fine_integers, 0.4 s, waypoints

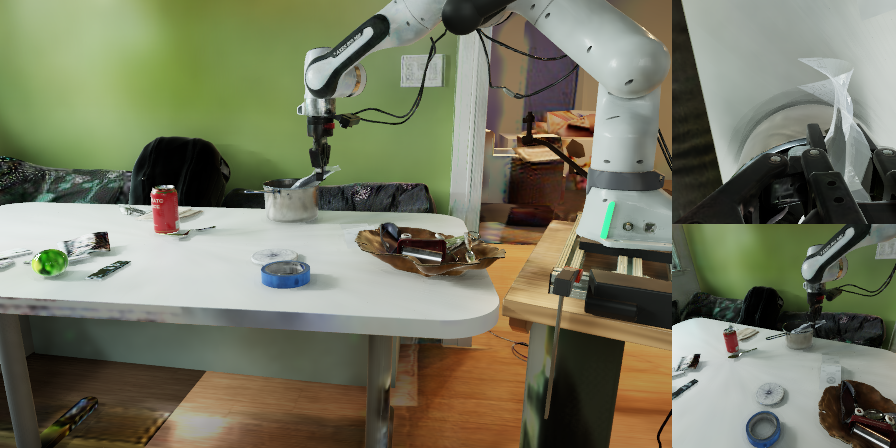R 742 -36 128, 0 0 -100, -28 96 0, 22. Camera -30 1141 352, 51 -83 -25, -85 -52 0
74164,-3643,12782,4513,-31087,74,2193

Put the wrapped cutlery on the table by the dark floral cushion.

72934,-4087,14907,4866,-31753,-192,24
